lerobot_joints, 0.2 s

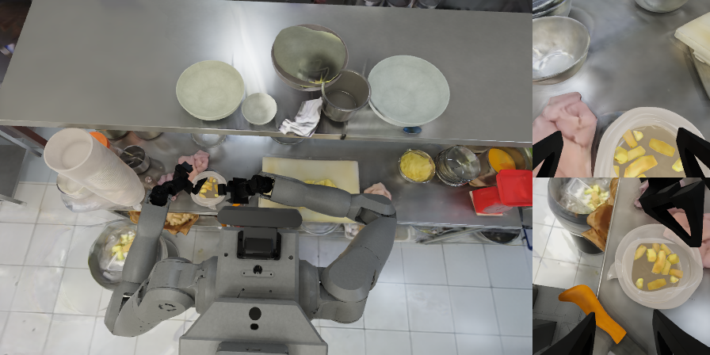R joints -46 -34 79 119 -25 -48 28, 346 147 192, -2 67 -74, 99 14 10, 44. L joints -26 34 10 -119 16 32 36, 449 291 149, 65 -52 -55, -62 -78 1, 89. Camera 24 -9 1409, 32 0 -95, 4 -100 1
{"right_j1.pos": -46.2, "right_j2.pos": -34.1, "right_j3.pos": 78.7, "right_j4.pos": 119.4, "right_j5.pos": -25.0, "right_j6.pos": -47.8, "right_j7.pos": 28.3, "right_grip.pos": 49, "left_j1.pos": -26.5, "left_j2.pos": 34.1, "left_j3.pos": 10.3, "left_j4.pos": -119.1, "left_j5.pos": 15.9, "left_j6.pos": 31.8, "left_j7.pos": 36.2, "left_grip.pos": 99}

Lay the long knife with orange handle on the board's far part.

{"right_j1.pos": -62.0, "right_j2.pos": -21.8, "right_j3.pos": 94.6, "right_j4.pos": 110.8, "right_j5.pos": -14.8, "right_j6.pos": -45.2, "right_j7.pos": 41.0, "right_grip.pos": 51, "left_j1.pos": -26.5, "left_j2.pos": 34.1, "left_j3.pos": 10.3, "left_j4.pos": -119.1, "left_j5.pos": 15.9, "left_j6.pos": 31.8, "left_j7.pos": 36.2, "left_grip.pos": 100}
